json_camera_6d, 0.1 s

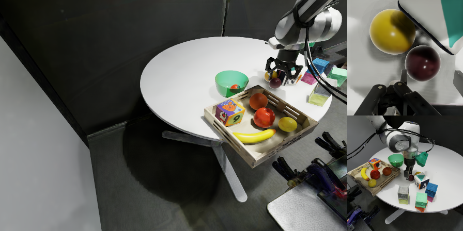R 494 -164 817, 8 71 70, 68 47 -56, 68. Camera 554, -8 -70 -71
{"arm": {"position": [0.494, -0.164, 0.817], "rotation": [0.726, -0.523, 0.448, 0.683, 0.467, -0.562], "gripper": 0.068}}

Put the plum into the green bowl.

{"arm": {"position": [0.495, -0.159, 0.837], "rotation": [0.724, -0.535, 0.436, 0.685, 0.477, -0.550], "gripper": 0.069}}
